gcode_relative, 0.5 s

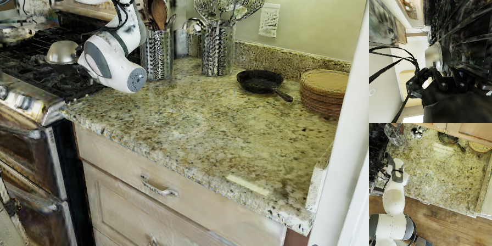R 515 463 84, -4 99 -10, -5 -10 -99, 33. Camera 57 -601 473, 58 65 -49, 75 -66 0

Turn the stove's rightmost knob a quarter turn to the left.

G91 G1 X0.5 Y-1.0 Z0.3 A0.0 B0.0 C0.0 S32.2
